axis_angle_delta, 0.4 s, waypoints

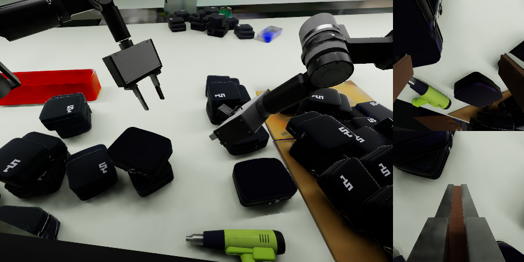R 472 -3 229, 21 55 -81, 85 -52 -13, 0. L 587 196 242, -21 -34 -92, 86 -51 0, 61. Base. Head 6 47. Camera 132 8 612, 68 8 -73, 11 -99 0

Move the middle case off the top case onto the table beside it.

right position: -1.9 7.8 -0.2; rotation: 0.39 0.51 0.77 13.7
left position: -5.3 10.4 -0.2; rotation: -0.02 -0.01 1.00 10.2; gripper: 6.1
base: 0.0 0.0 0.1
